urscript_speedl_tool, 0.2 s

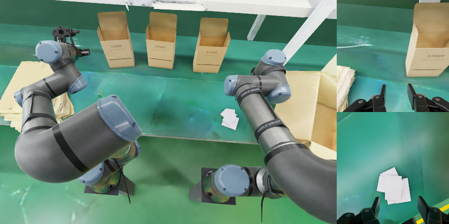R 403 795 490, 0 100 0, 83 0 -56, 66. L -420 670 680, -9 71 70, 99 0 13, 40. Camera 955, 2 88 47, 100 -2 0

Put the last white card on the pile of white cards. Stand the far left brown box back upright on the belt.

speedl(in_tool([0.000, -0.001, 0.006, 0.00, 0.00, 0.00]), a=5) # right
rq_move(64) # right
speedl(in_tool([0.000, 0.000, 0.000, 0.00, 0.00, 0.00]), a=5) # left
rq_move(137) # left
